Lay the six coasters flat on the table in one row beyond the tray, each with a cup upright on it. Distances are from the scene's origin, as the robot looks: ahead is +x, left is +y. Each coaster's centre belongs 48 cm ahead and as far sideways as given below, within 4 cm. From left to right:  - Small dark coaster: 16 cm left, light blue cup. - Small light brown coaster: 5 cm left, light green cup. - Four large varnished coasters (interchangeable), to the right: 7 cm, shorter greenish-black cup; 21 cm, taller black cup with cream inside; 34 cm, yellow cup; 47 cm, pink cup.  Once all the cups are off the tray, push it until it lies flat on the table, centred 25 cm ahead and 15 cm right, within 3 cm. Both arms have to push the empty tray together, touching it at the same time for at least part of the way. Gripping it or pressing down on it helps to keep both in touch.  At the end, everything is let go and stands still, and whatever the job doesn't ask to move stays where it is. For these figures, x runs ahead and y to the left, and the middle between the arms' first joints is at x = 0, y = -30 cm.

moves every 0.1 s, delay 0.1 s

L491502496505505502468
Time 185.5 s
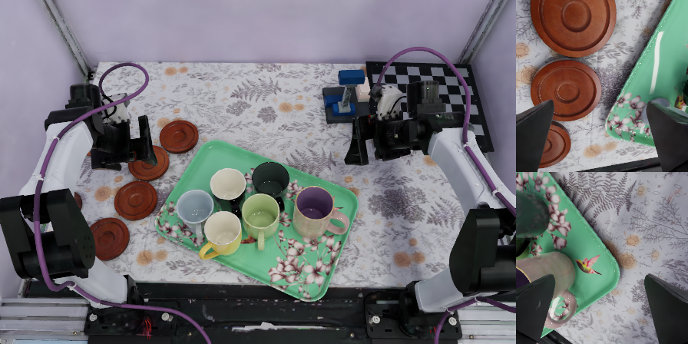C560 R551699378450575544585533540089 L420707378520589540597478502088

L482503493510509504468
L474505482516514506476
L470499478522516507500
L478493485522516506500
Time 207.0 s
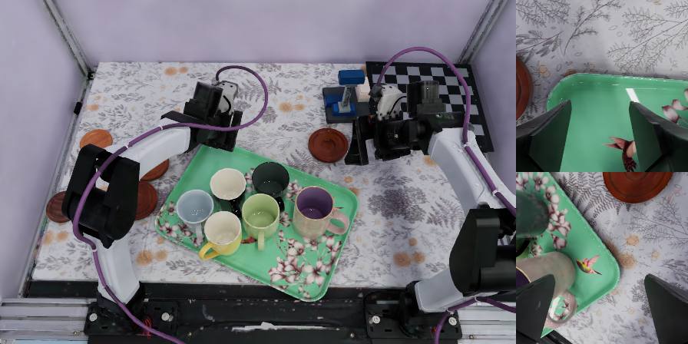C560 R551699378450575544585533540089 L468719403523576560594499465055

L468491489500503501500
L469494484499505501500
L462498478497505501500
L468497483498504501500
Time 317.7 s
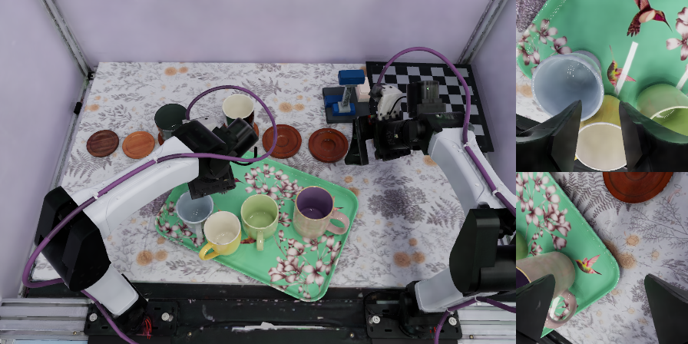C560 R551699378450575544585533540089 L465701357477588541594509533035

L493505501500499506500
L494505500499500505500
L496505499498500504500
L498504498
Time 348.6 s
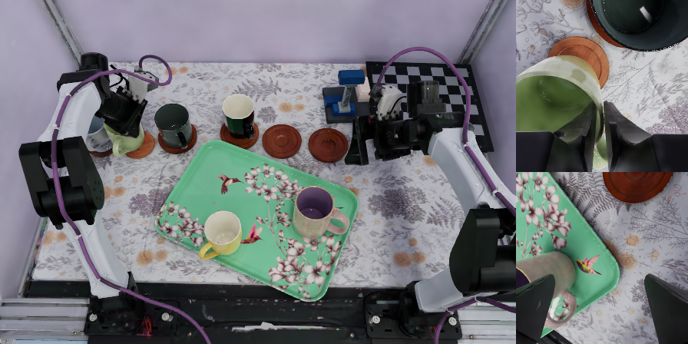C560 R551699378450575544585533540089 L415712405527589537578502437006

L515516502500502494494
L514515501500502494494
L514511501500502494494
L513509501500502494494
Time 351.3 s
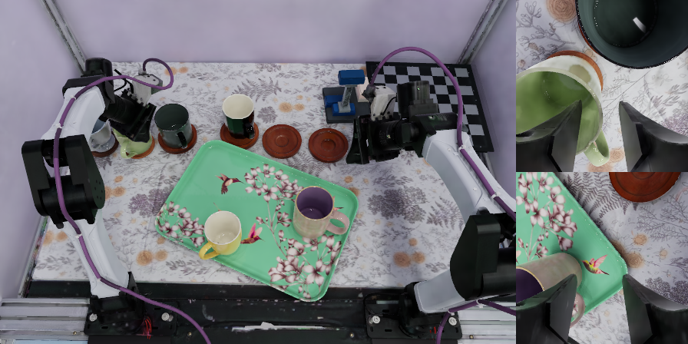C560 R546697376453576544587532538042 L418715405532587538577500436035

R471493486504510494500 L501478488498495501500
R473498487504511493500 L502474491498491501500
R469500486504510493500 L502470494498486501500
R479498492504509495500 L500477497498488502500
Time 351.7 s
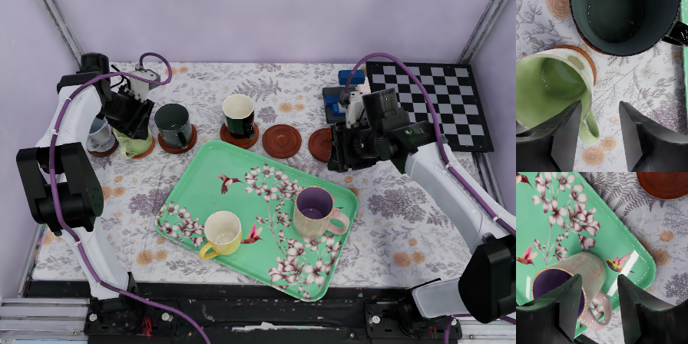C560 R534695369459578547589525537037 L419707403532586540579500438035

R480497493505509496500 L502482490497487503500
R479497493506509495500 L506489482495485503500
R469497488506508494500 L510491474494483503500
R474496490506506496500 L508497476493486503500
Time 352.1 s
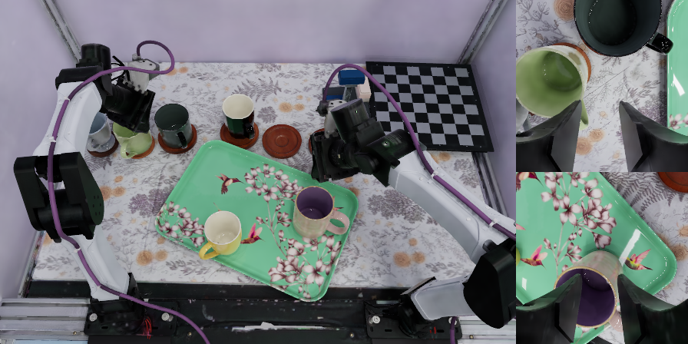C560 R524695364464579549591519536037 L422699401527585544585501447035

R476495494506507496500 L507502474492485503500
R475495496505508496500 L506506474491484503500
R467495493506507495500 L509510468490482503500
R471496492504506496500 L507508473492485503500
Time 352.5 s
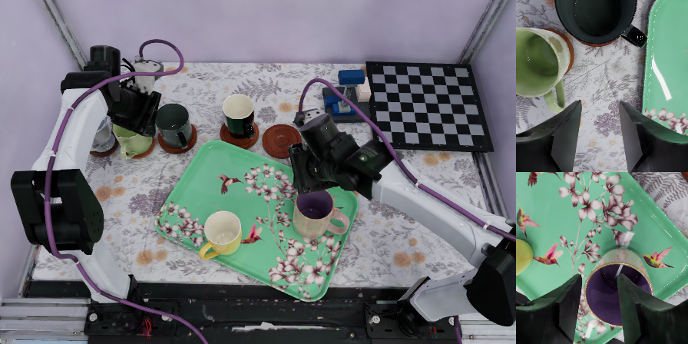C560 R514695358467579552592515537037 L428696394522587545590499456035

R475498491504507495500 L506505475493485503500
R476498492504508494500 L504506477493485504500
R469498488505507493500 L506508474492484504500
R475499491504506494500 L505510478492487504500
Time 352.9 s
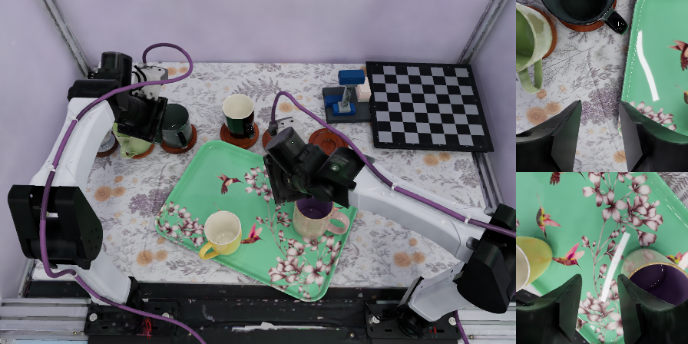C560 R503694353469579553592510538037 L433694387518588544594498466035

R477501492504507494500 L503509479493487504500
R477501492504507494500 L502509480494487504500
R472500490505506494500 L502511478494488505500
R478501491504505495500 L501510482494490504500
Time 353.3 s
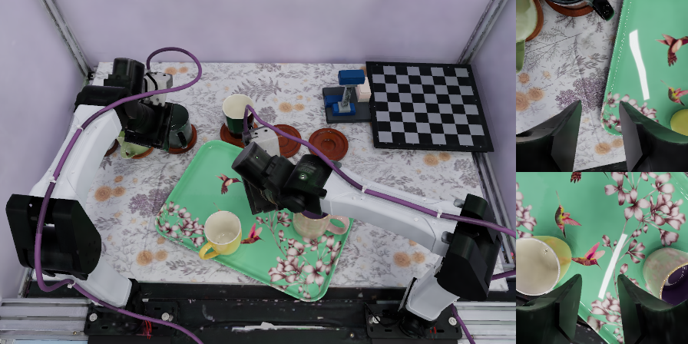C560 R492695348472579555592506538037 L437694382514589543597497474035

R485502495504506495500 L499509486495492504500
R490502498504506496500 L496510489495493505500
R489501499504506497500 L497511488495495505500
R489503497504504497500 L497510489495496505500
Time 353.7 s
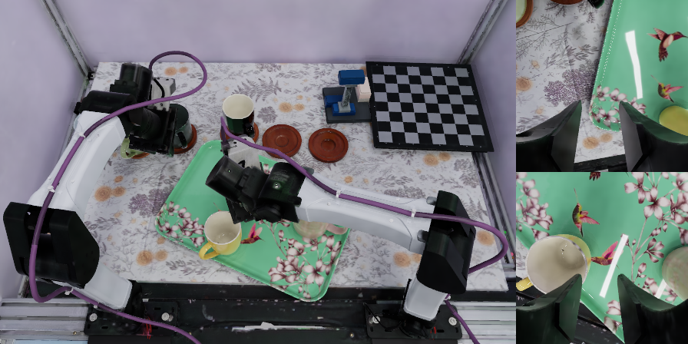C560 R484696344474579556593504538037 L440694378513589543598496478035

R492503499503504497500 L496509490496496505500
R496504502503504498500 L494510493496496505500
R499505503503504498500 L493511495496497505500
R501507504504504498500 L492511497496497505500
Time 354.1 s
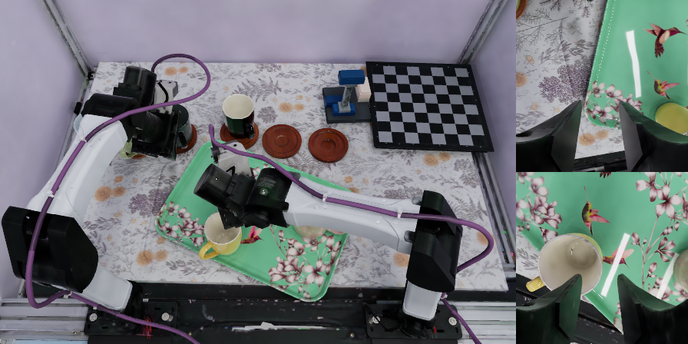C560 R481697343475579555593503538037 L441693376513590543598496479035

R501509503504504498500 L491511497496497505500
R501512503504503497500 L491511497496497505500
R501512504503503497500 L491511497496497505500
R501509505503503498500 L493510498496498504500
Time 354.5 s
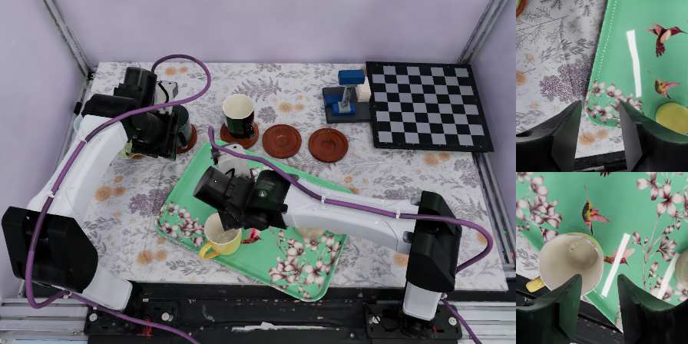C560 R481698342475579556593503537037 L441694376511590542598497480035

R501507505504503498500 L495508499497498503500
R501505505504503499500 L497506500497499502500
R502505505504503498500 L498506500
R502504505504503498500 L499505500
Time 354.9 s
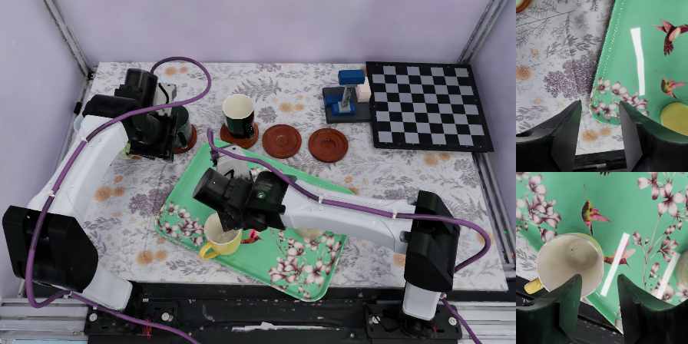C560 R480699342475579556593503537037 L439695375508591541598500482035

R502503504503503498500 L500502501
R502503503502502499500
R501502502
hold
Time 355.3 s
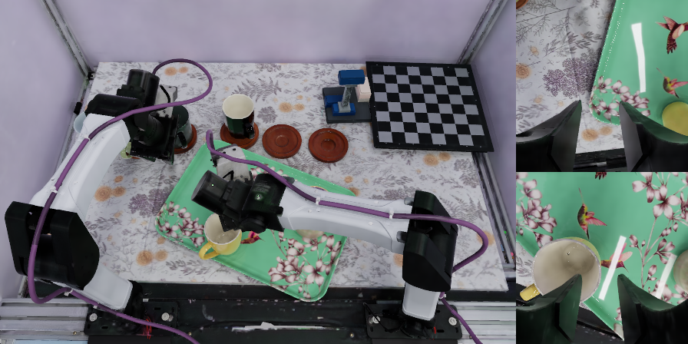C560 R481700343478578558594500535037 L439696375507592539598500482035

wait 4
L501498501
hold
R495508501500500502500 L501498501
R491516503501500503500
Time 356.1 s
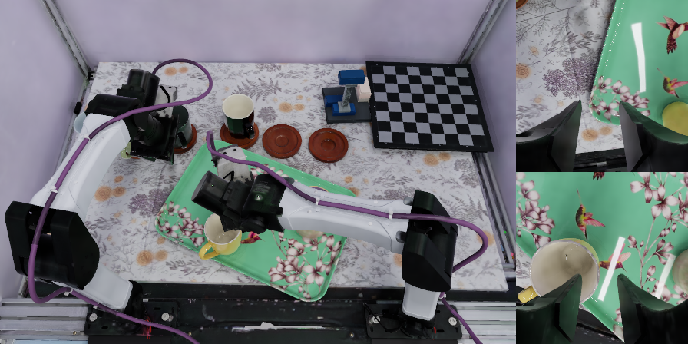C560 R481700344478578559594500535037 L439696375507592539598500482035

R492516503
R495520502
R497518501500500500500
R499517500
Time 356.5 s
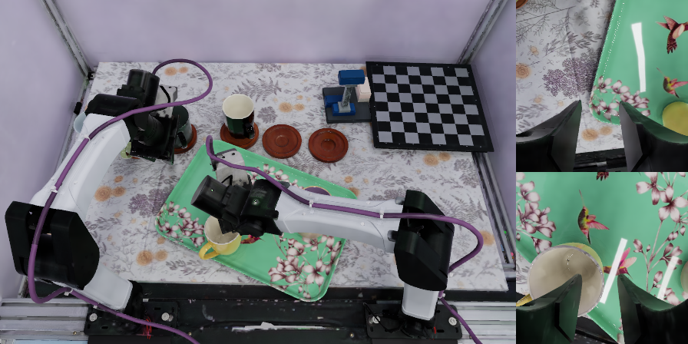C560 R480705344477577559594501535037 L439696375507592539598500482035

R500516500
R501513500
R501511500
R500510500499500500500
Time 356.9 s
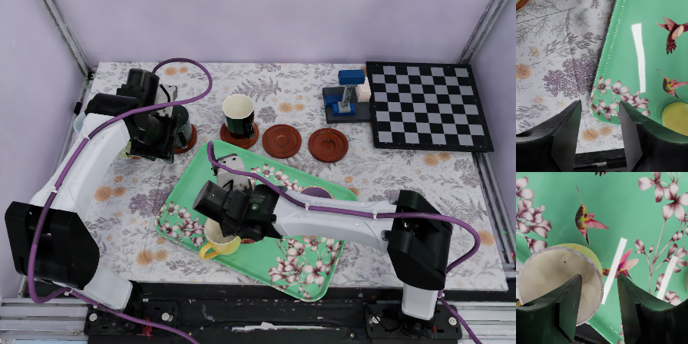C560 R480709344478577559594501535037 L439696375507592539598500482035

R501511500
R501512499
R502512499
R502509499
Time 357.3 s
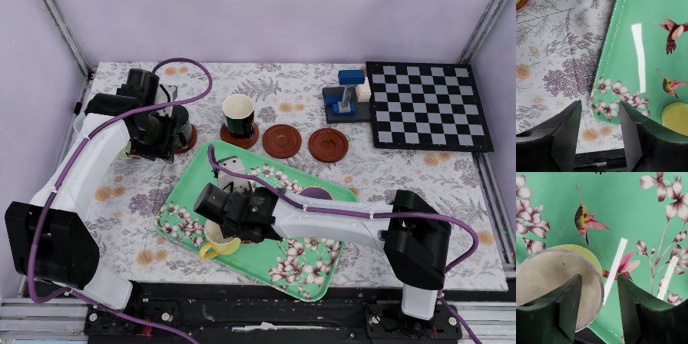C560 R480712344478577559594501535037 L439696375507592540598500482035

R501506500
R500503500
R501503500
R501504499
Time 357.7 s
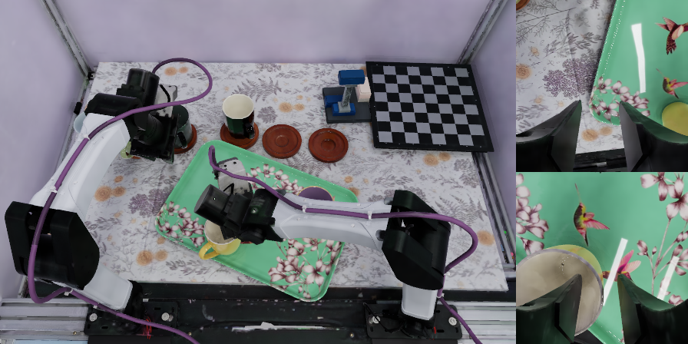C560 R480713344477577559594501535037 L439696375507592540598500482035

R502504499
R502503499
R501503499
hold
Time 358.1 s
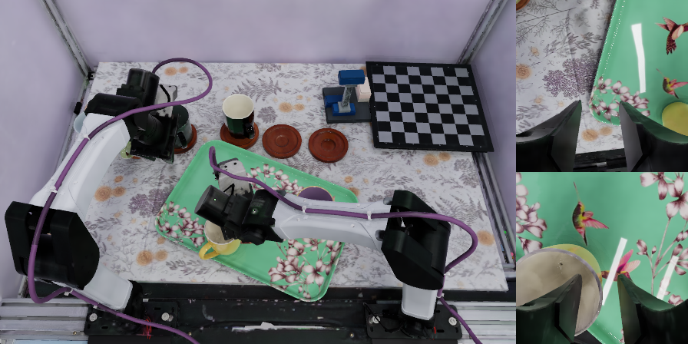C560 R480713344478577559594500535037 L439696375507592540598500482035

hold
R500500500500500499464
R500500500500500499464
R500500500500500500477
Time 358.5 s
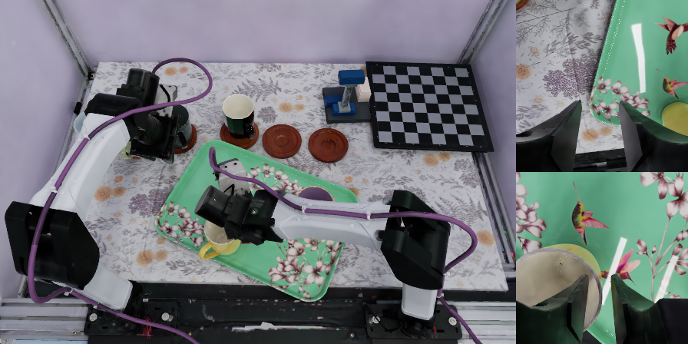C560 R480714344478578559594500535006 L439696375507592540598500482035

R500500500500500499495
R500499500500500500494
R500499500500500500494
R501492498
R502484497
R503478496
R503473495
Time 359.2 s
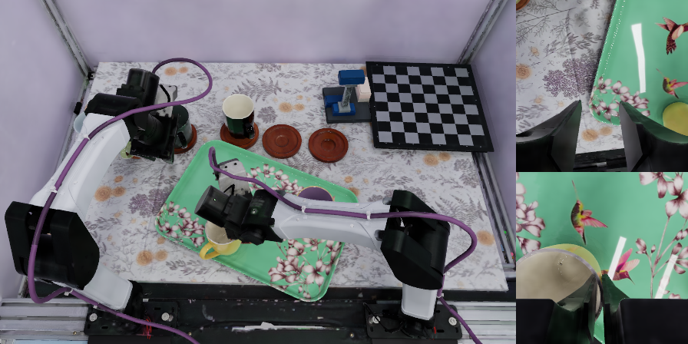C560 R481714343480579558594498534006 L439696375507592540598500482035

R499472496
R496472497502500505494
R494474498502500506494
R493475498503500506494
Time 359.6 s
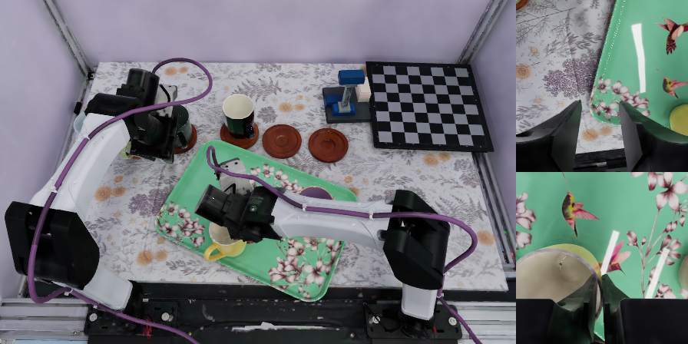C560 R483712343483580557594496534006 L439696375507592540598500482035

R492475499503500507494
R491474500503500507494
R491474500503500508494
R491474501503500508494
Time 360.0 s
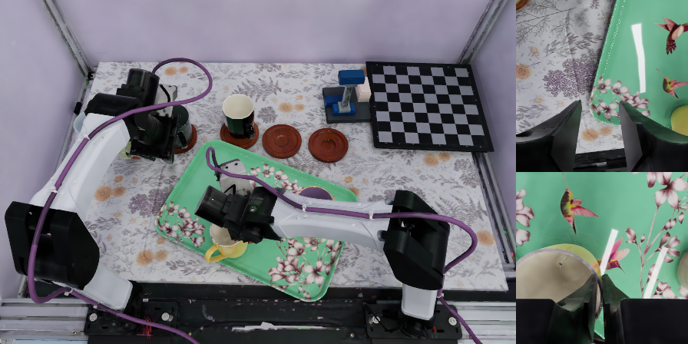C560 R483712342483580557594495534006 L439696375507592540598500482035

R492477501503500507494
R494480501503500506494
R496486501502500504494
R498494501
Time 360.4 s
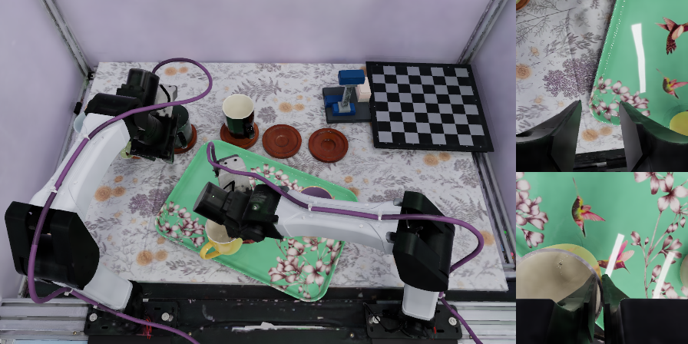C560 R481707342479578558594500535006 L439696375507592540598500482035

hold
R501504501
R501504501
R501503501
R501503501
R501503501
R501503501
R501503501
R501503501
R500503501
R507498507500498499494
R513492514499496498494
R521487525499495498494
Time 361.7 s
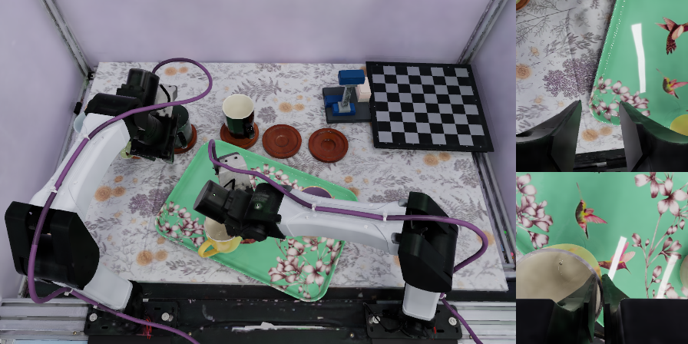C560 R481705342478578559594500535006 L439696375507592540598500482035

R526483533499495500494
R526480533499494501494
R525482532499493502494
R521486531499492502494
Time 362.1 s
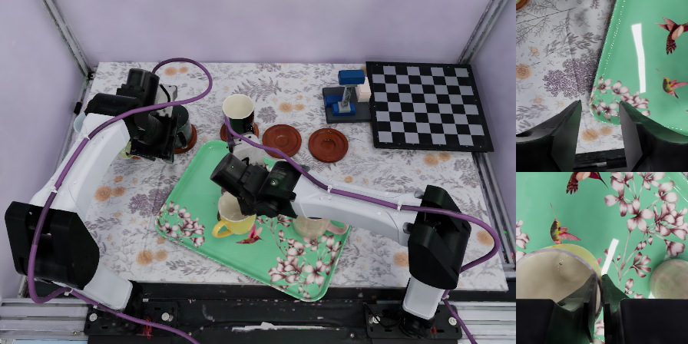C560 R490701354480578560594498533006 L439696375507592540598500482035

R520491531499492502494
R513494521499492502494
R514494523499493502494
R514493526499493503494
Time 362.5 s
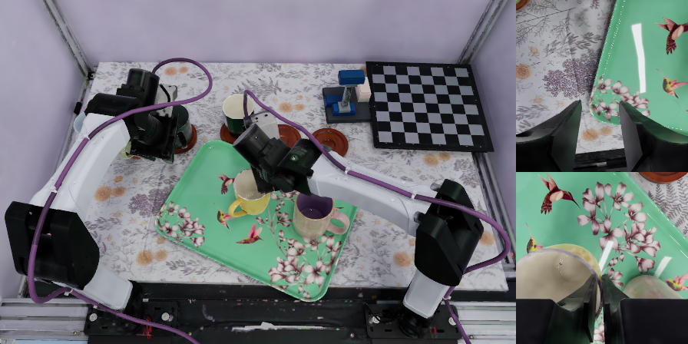C560 R497700364481578559594498534006 L439696375507592540598500482035

R516491531499493504494
R512491526500494504494
R511491529500494504494
R509490530500493504494
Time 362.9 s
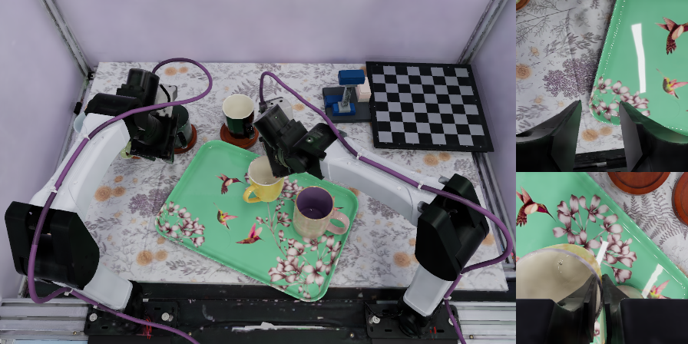C560 R505700373482579558594497533006 L439696375507592540598500482035

R510490536500493505494
R506492532500494504494
R507497534500495503494
R506500534499494503494
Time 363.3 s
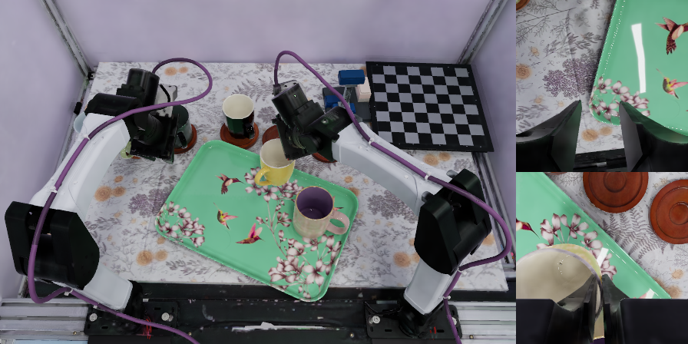C560 R512697383481579559595498532006 L439696375507592540598500482035

R507499538499494503494
R505498532499494504494
R506498534500495503494
R504498535499494503494
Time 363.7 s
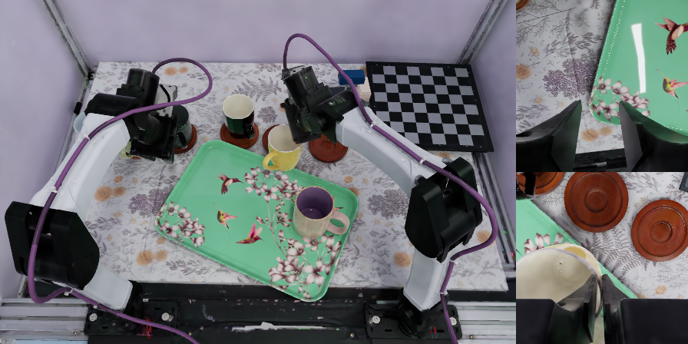C560 R517698393482579559595498531006 L439696375507592540598500482035

R502498541499494503494
R501500532498494503494
R500507531498495502494
R496512530498495502494
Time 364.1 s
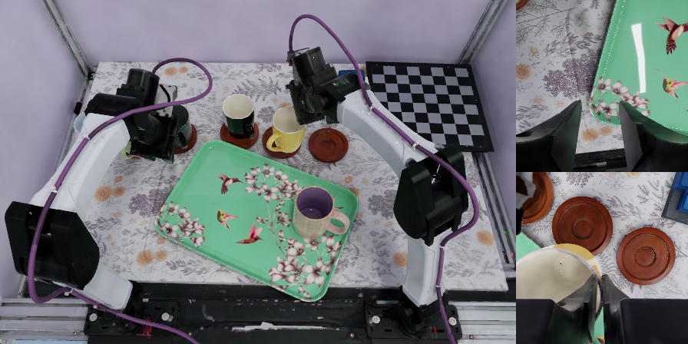C560 R519697406482577561595499530006 L439696375507592540598500482035

R490513535499494503494
R489512528499494504494
R490516519499494504494
R492516513499495504494
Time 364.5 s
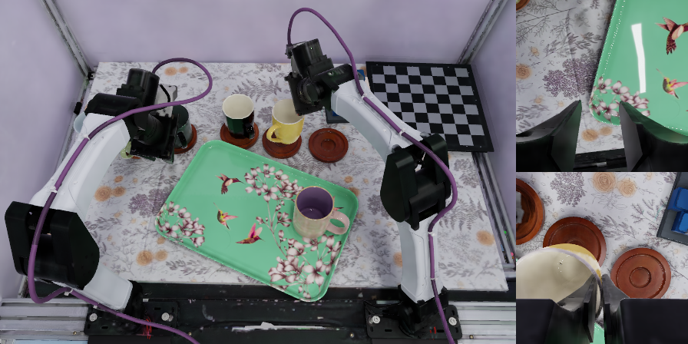C560 R519701415482578560595499531006 L439696375507592540598500482035

R490515512500495504494
R489515513501495504494
R489513512501495504494
R490510510501495504494
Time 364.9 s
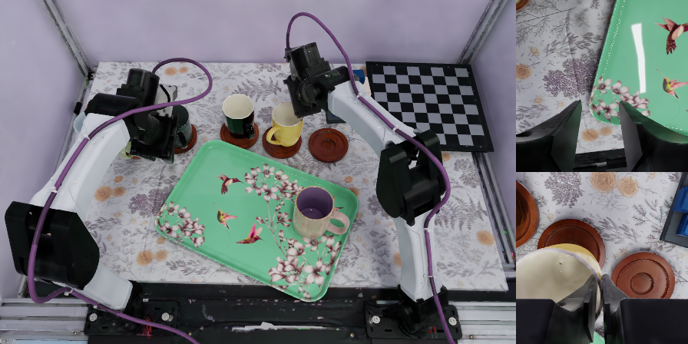C560 R518706416482579559595498530006 L439696375507592540598500482035

R491509508501495504494
R491509507501495504494
R491511507501495504494
R492514506500495504494
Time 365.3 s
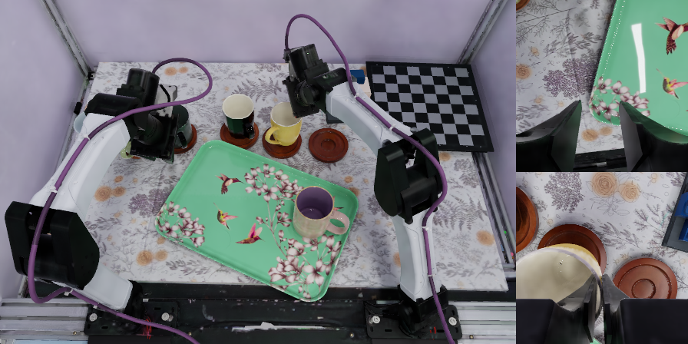C560 R518707418482578560595499530006 L439696375507592540598500482035

R493517504499495503494
R494516503498495503494
R494512502499495503494
R494509502499495503494
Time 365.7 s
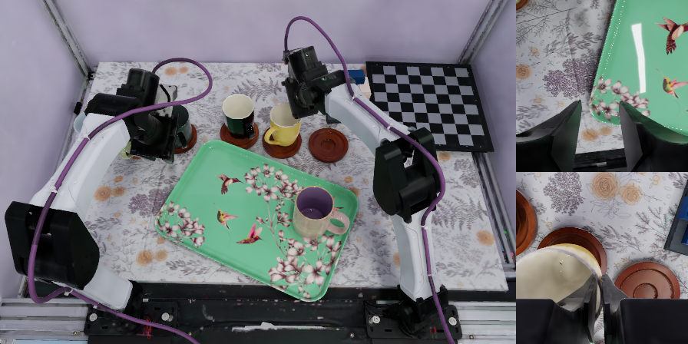C560 R517710419482578560595499530006 L439696375507592540598500482035

R494507502499495503494
R494506502499495503494
R495506502499495503494
R494506502499496503494
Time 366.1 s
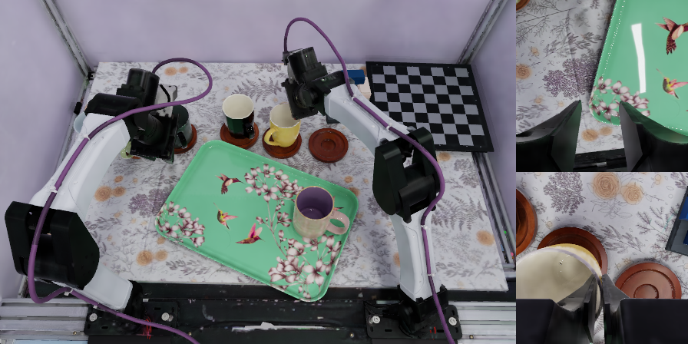C560 R517710419481578559595499532006 L439696375507592540598500482035

R495504501500497503494
R498502501
hold
hold
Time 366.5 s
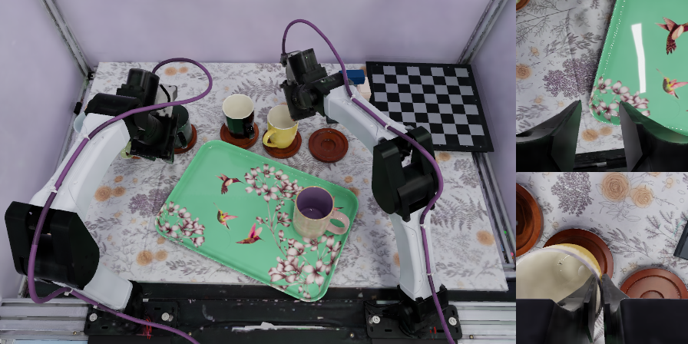C560 R515712419477578558594502535006 L439696375507592540598500482035

hold
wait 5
R500498500
R500498500
R500498500500500499530
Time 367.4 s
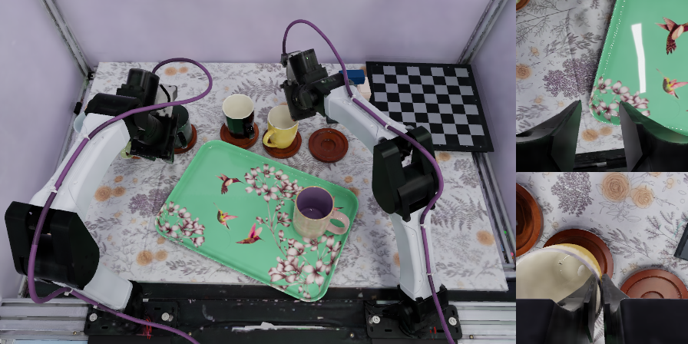C560 R515712419477578558594502535006 L439696375507592540598500482035

R501498500500500499530
R501498500500500499527
R502499499
R501499499
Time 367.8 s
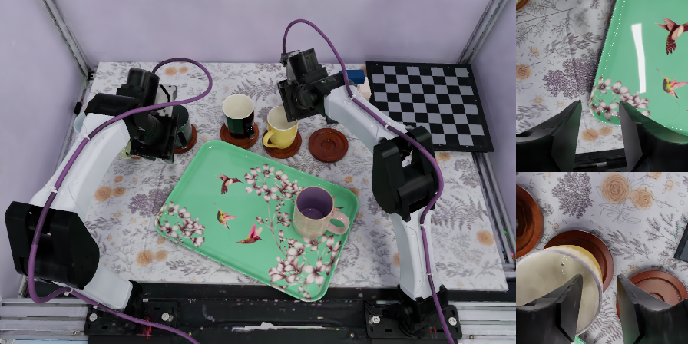C560 R515712419476578559594502535036 L439696375507592540598500482035

hold
R501499498
R505494491497500499500
R509489484496501498500
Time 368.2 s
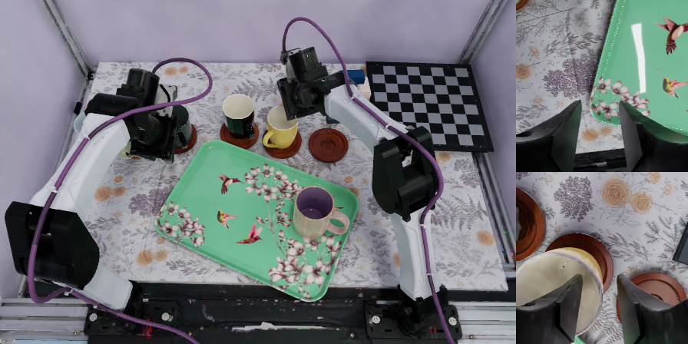C560 R515711420476577559594502535036 L439696375507592540598500482035

R506469478497501499500
R502449475499502500500
R500449467
R499459458498503500500
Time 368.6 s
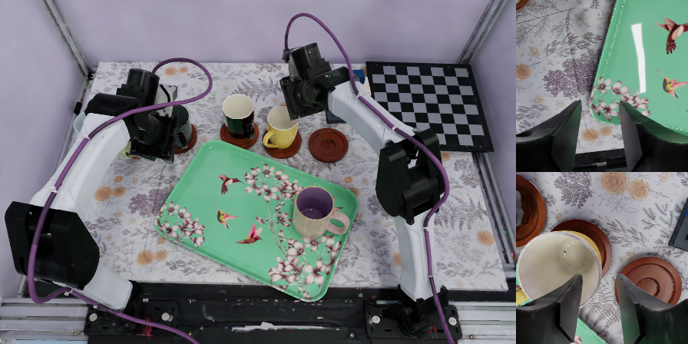C560 R517704416477578558594502535036 L439696375507592540598500482035

R498479447495502498500
R499498442491502496500
R502509442489502495500
R503512443489503494500
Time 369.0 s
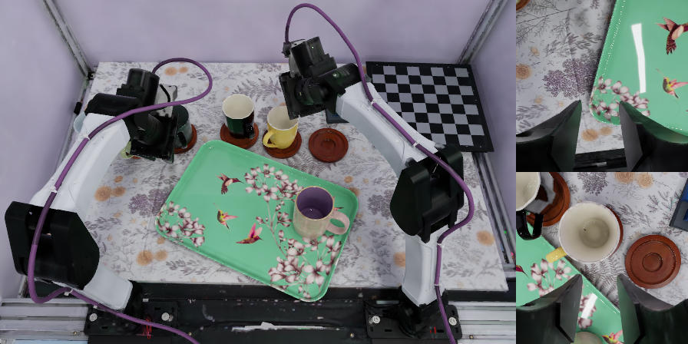C560 R515691403475577558594503535036 L439696375507592540598500482035

R504510458491503495500
R503506458493503496500
R503506456494503496500
R504508447493503495500
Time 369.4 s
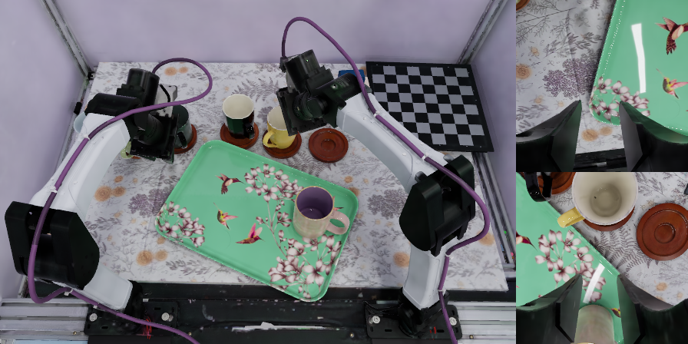C560 R514691391477581554594503535036 L439696375507592540598500482035

R503507458494502496500
R503506460494503497500
R505509459494503496500
R506513450493503495500
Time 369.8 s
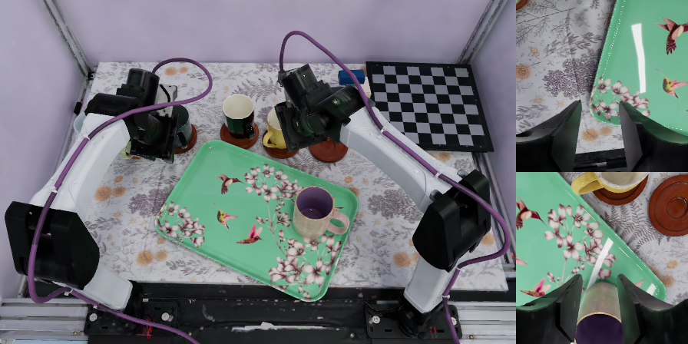C560 R513689380478583552594503535036 L439696375507592540598500482035

R505511458494502495500
R505509458495503496500
R505510460495503495500
R506514455494503494500
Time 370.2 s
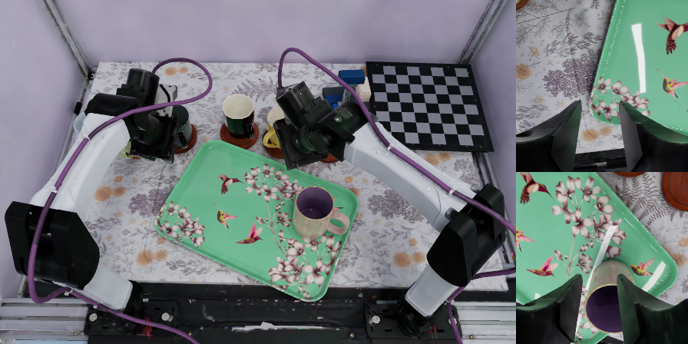C560 R512689368478584549593504536036 L439696375507592540598500482035

R505513465495502495500
R507514470496503495500
R509515475497504495500
R508517474497503495500
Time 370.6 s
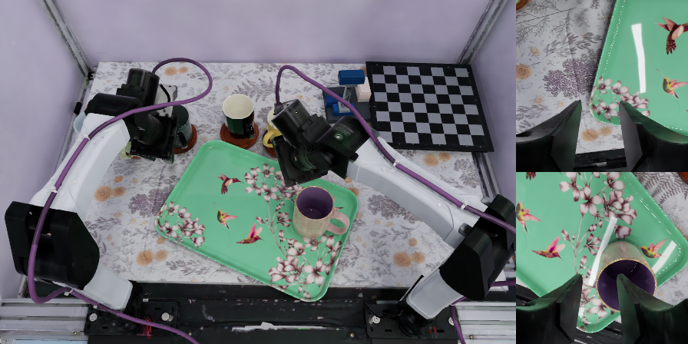C560 R512689358478585547593504537036 L439696375507592540598500482035

R507516476497503495500
R507514482497503496500
R507515487498503496500
R508518490498503495500
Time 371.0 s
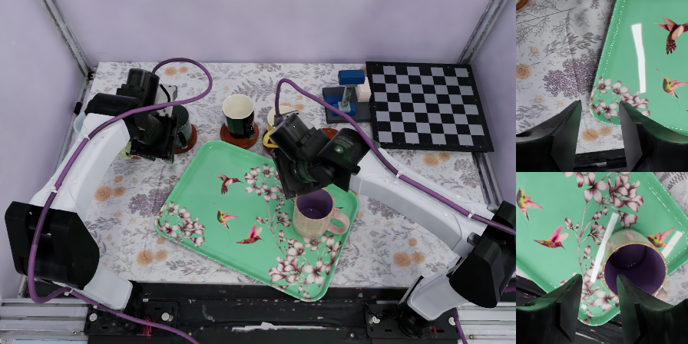C560 R512691352478586546593505536036 L439696375507592540598500482035

R508520491498502495500
R506519493498502496500
R505519494499502496500
R503515496500501497500
